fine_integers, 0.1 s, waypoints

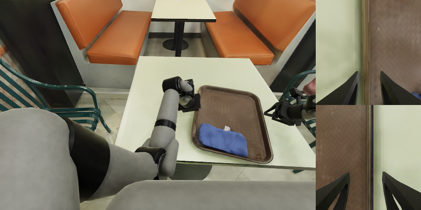R 511 -433 59, 54 26 -80, -23 -87 -43, 43. L 564 -109 45, 31 -50 -81, -25 -86 44, 29. Base. Camera 63 61 589, 69 1 -72, 0 -100 0
51075,-43254,5937,-26360,4805,-7136,4336,56433,-10908,4519,25816,-2208,5042,2883,0,0,0

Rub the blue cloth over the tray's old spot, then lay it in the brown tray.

51066,-41254,7437,-26364,3053,-6940,4528,56423,-8908,6519,25848,-2124,5008,3010,-1,0,1
